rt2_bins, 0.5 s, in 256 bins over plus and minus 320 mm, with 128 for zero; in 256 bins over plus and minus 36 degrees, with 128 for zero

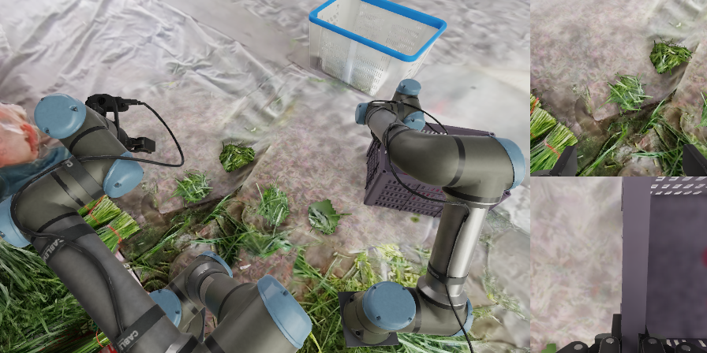R 668 -504 241, -1 -1 -100, -26 -96 1, 14. L 376 365 616, 49 2 -87, -1 -100 -2, 88. Camera -144 24 1237, 56 -1 -83, -4 -100 -1

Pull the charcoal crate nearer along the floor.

0 127 127 128 128 128 128 255 128 128 128 128 128 128 0
